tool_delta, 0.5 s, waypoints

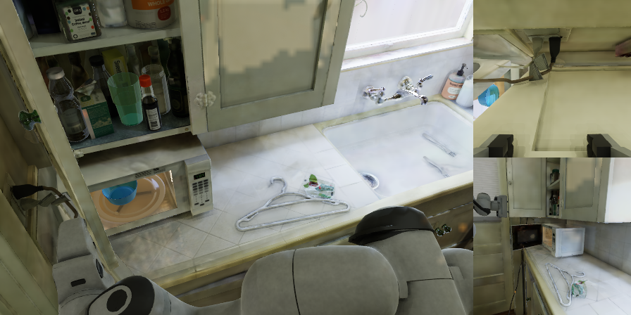R -293 592 422, -33 5 94, -1 -100 5, 56. Camera 1033, 0 67 74, 100 0 0

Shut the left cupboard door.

R392502552504493510501
